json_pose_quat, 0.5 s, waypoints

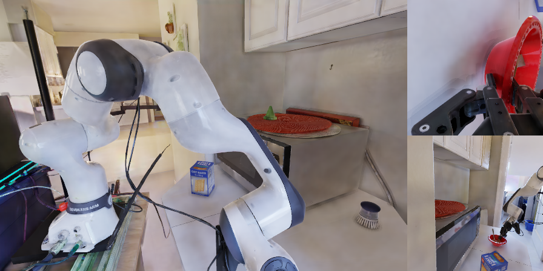R 488 -98 30, 14 83 -54, 10 53 84, 19. Camera 287 -615 537, 14 95 -27, 99 -15 -4
{"arm": {"position": [0.488, -0.098, 0.030], "rotation": [0.039, 0.076, 0.873, 0.479], "gripper": 0.019}}

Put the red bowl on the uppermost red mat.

{"arm": {"position": [0.487, -0.100, 0.032], "rotation": [0.042, 0.076, 0.874, 0.478], "gripper": 0.018}}
